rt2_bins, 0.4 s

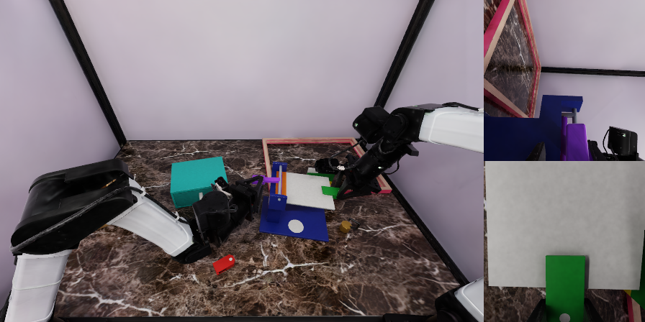R 289 -262 147, 6 36 -93, 99 -14 1, 27. L 316 -44 150, 80 -60 2, 3 7 100, 33. Camera -89 1 581, 76 1 -65, 0 -100 -1

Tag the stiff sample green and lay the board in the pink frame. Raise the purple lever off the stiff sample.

0 128 128 128 128 128 128 255 128 126 136 166 121 127 160
